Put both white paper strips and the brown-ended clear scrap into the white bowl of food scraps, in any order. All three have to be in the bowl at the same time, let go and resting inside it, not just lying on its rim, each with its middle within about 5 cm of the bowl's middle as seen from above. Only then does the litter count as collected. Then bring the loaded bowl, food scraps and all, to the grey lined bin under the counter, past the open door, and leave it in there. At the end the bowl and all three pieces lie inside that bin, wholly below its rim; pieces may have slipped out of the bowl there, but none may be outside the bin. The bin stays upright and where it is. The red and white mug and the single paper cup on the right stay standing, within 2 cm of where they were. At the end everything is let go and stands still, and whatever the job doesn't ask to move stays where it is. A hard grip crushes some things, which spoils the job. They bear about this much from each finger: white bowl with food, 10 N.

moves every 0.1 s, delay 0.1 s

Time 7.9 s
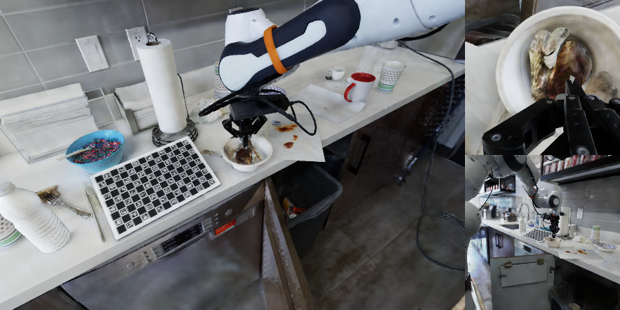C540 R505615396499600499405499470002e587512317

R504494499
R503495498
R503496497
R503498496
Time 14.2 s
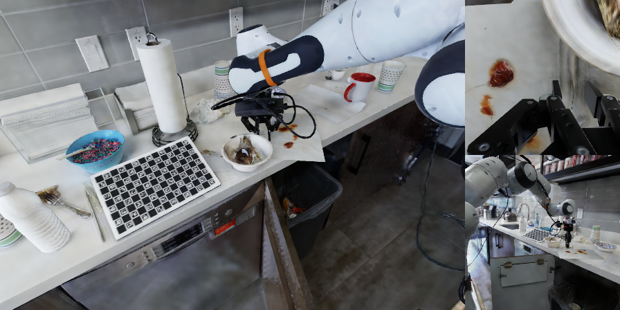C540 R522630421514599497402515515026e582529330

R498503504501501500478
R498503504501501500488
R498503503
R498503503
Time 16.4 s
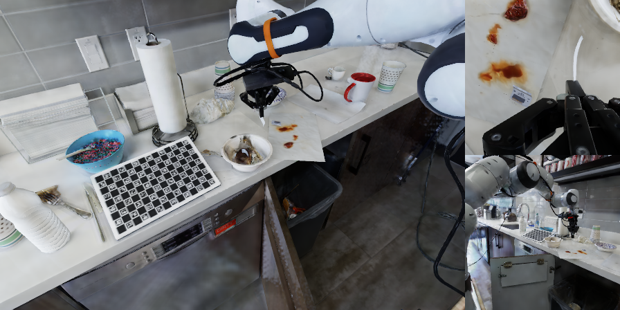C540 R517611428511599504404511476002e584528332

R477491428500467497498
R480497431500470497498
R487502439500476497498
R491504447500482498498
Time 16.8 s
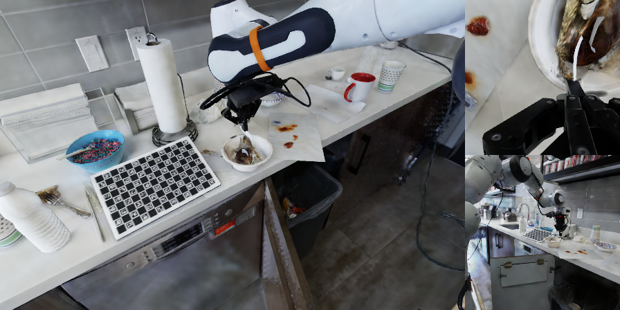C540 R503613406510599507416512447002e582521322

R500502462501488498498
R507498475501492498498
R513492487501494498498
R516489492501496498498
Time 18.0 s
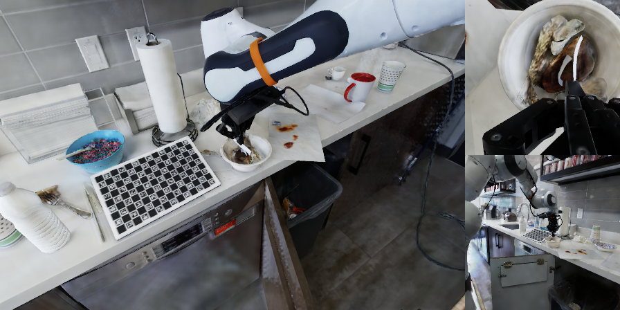C540 R502614397511599508422514439002e583515317

R501502500
R499503501
R498502502
R498501503
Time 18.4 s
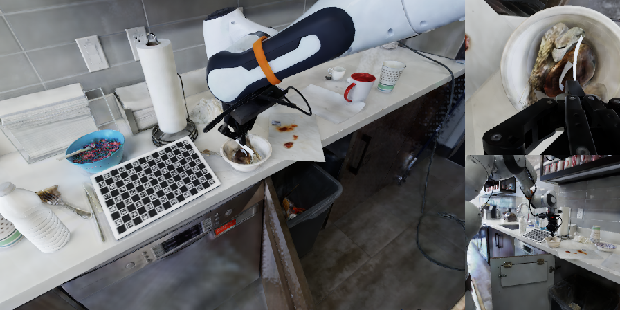C540 R503614396511599508422514438002e584514316

R497501503
R498501503
R498501503
R498501503
R498501503
R498501503
R497504503
R496506503
R495511503
R495515503
R496514503500500500532
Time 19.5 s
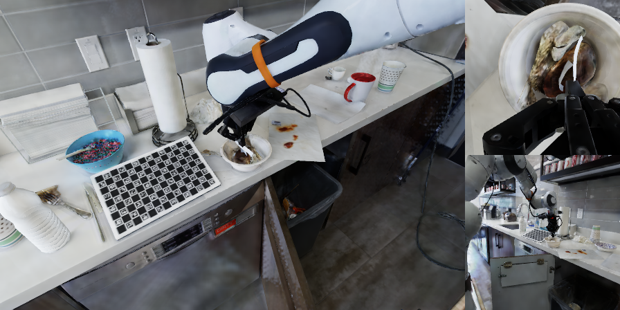C540 R503615396511599508423514438002e584515316

R496512502500500500532
R496506502500500500529
R497501501500501500520
R496490501500501500511
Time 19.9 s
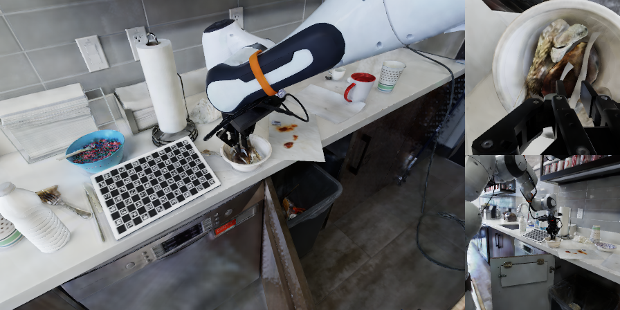C540 R502619397511599509423514438031e583516317

R496482501
R484467506499494504500
R473454510498488507500
R455463517496478513500
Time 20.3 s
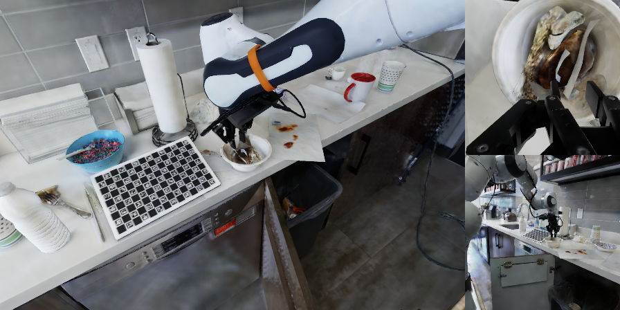C540 R499614399508599511424513436034e582517317

R440477521494471518500
R437510523492467521500
R437538526493466523500
R455556521494472520500
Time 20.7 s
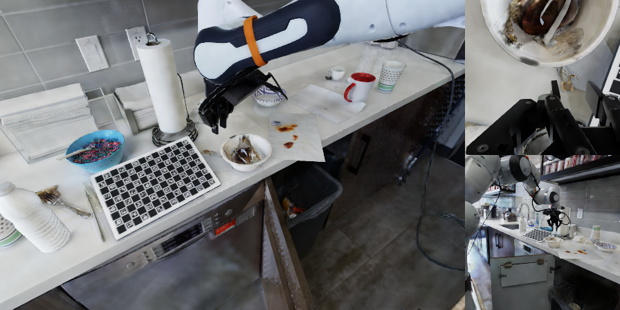C540 R484607403489599507444500417034e582521323

R472561514496478517500
R486545506497487511500
R493526499497493507500
R495507495498496505500
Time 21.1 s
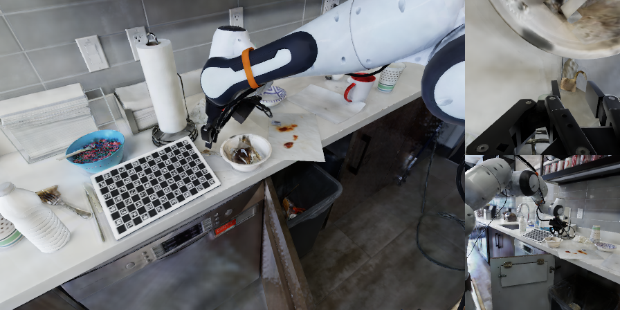C540 R477625409476597501464491407034e581532331

R494497494498498504500
R496495494498499503500
R498496494497500503500
R499496495497500503500
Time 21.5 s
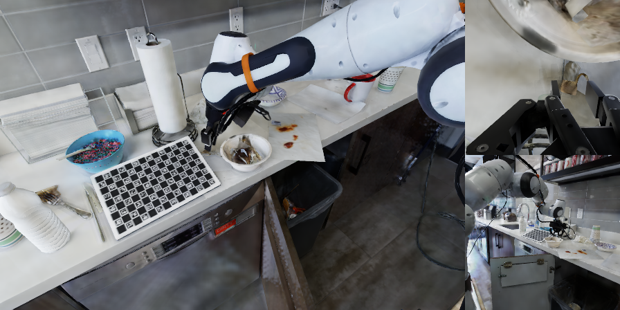C540 R476626409474597500466491406034e581534332

R499496495497500503500
R500496496
R501497497
R502498497
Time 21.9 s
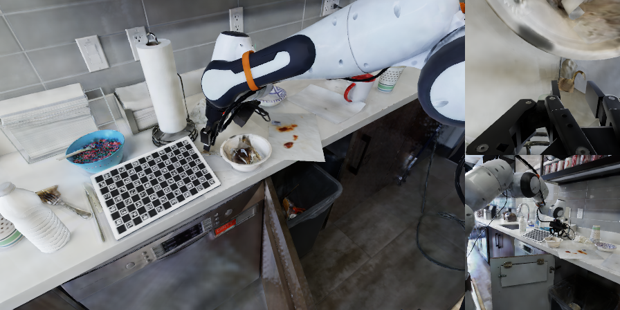C540 R475626408472596498466489407034e581534332

R502498497
R503499497
R503500497
R502500498
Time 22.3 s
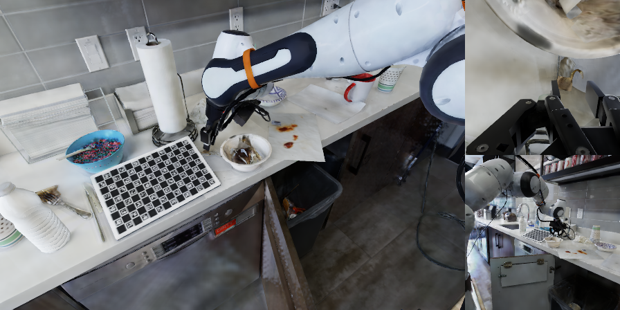C540 R475625408471596498466488407034e581533332

hold
hold
hold
hold
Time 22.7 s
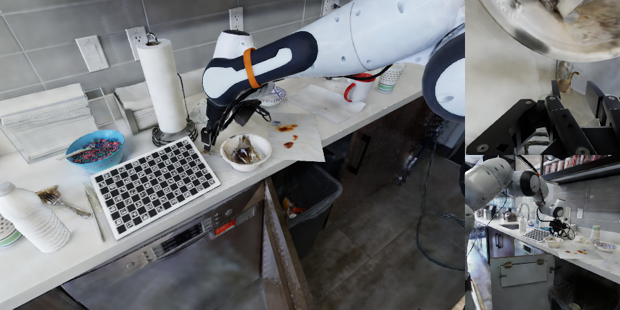C540 R476625407472596498466488407034e582532332

hold
R500505501
R501509500
R501513500
R500515500
R499512501
R498510502
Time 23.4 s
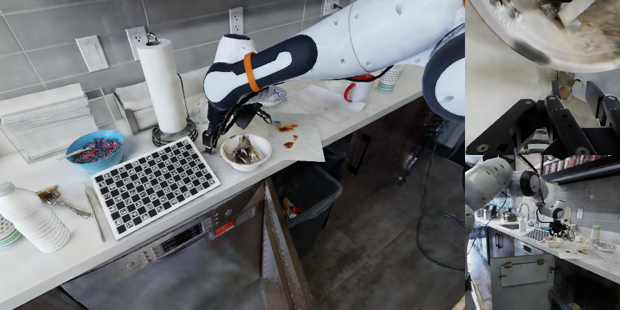C540 R477628407472596498466488407034e582532332

R497509503
R497508503
R496509503
R496510503
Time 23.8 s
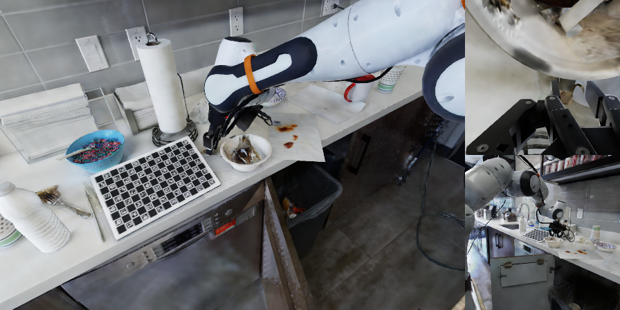C540 R477629406472596498466488407034e582532332

R496510503
R496510504
R495509504501500500466
R495507504501500500466
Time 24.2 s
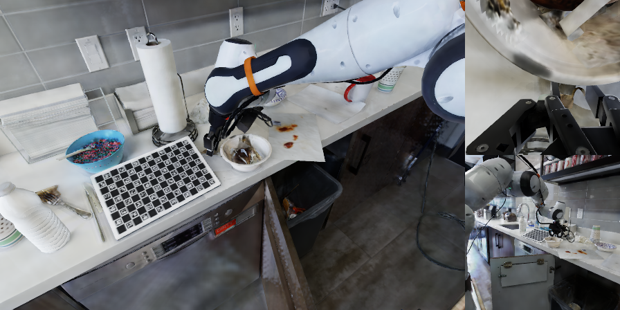C540 R477630406472596498466488407032e582532332

R495506504501500500470
R495506504501500500479
R495506504501500500482
R495506504501500500483
